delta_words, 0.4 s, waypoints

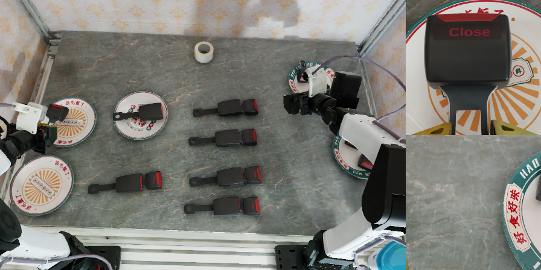R 313 748 460, -25 67 70, 95 3 31, 75. L -432 769 350, 17 69 71, 97 1 -25, 21. Camera 839, 2 92 40, 100 -2 0

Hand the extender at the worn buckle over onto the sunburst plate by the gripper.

R right 61 down 4 away 76 tipaway 4 cw 16 tipright 1 close 1 L left 21 down 35 away 11 ccw 4 close 21
